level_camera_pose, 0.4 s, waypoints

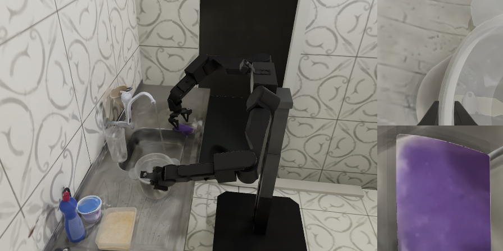R -41 1177 1736, 28 94 -18, -56 2 -83, 100. L -167 1073 1104, -57 71 43, 2 -50 86, 11. Camera 1226, 0 56 83, 100 0 0
R490794684528594482444502417100 L458768526443571543502450586011

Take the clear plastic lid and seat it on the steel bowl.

R492798681529594482445501417100 L458767526443574535503459591000
